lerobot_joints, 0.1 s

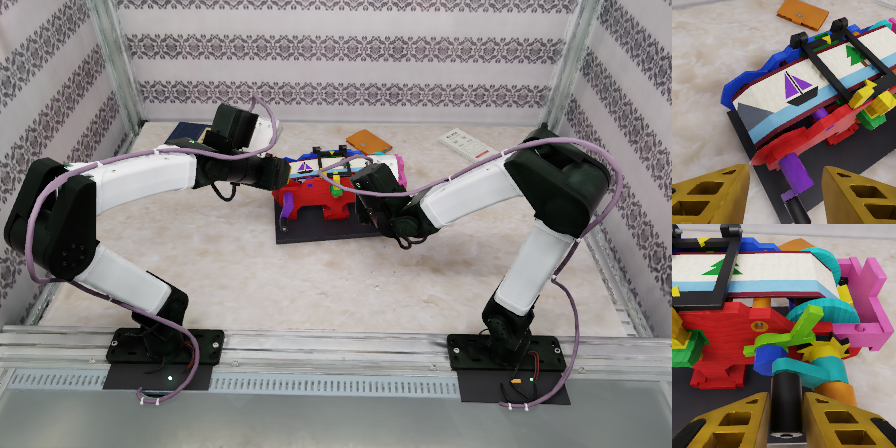R joints 55 83 35 10 40 28, 294 -76 110, 88 11 -47, 12 -99 -2, 16. L joints -32 64 44 -17 -3 -8, 300 130 173, 70 -36 -61, -41 -91 7, 36. Camera -534 -14 820, 73 2 -69, 2 -100 0
{"right_j1.pos": 55.1, "right_j2.pos": 83.2, "right_j3.pos": 35.2, "right_j4.pos": 10.0, "right_j5.pos": 40.2, "right_j6.pos": 28.1, "right_grip.pos": 18, "left_j1.pos": -32.4, "left_j2.pos": 64.3, "left_j3.pos": 43.6, "left_j4.pos": -16.6, "left_j5.pos": -3.0, "left_j6.pos": -7.9, "left_grip.pos": 39}

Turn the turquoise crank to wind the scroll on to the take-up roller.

{"right_j1.pos": 53.4, "right_j2.pos": 81.0, "right_j3.pos": 36.3, "right_j4.pos": 10.1, "right_j5.pos": 43.0, "right_j6.pos": 27.3, "right_grip.pos": 11, "left_j1.pos": -32.4, "left_j2.pos": 64.3, "left_j3.pos": 43.6, "left_j4.pos": -16.6, "left_j5.pos": -3.0, "left_j6.pos": -7.9, "left_grip.pos": 39}
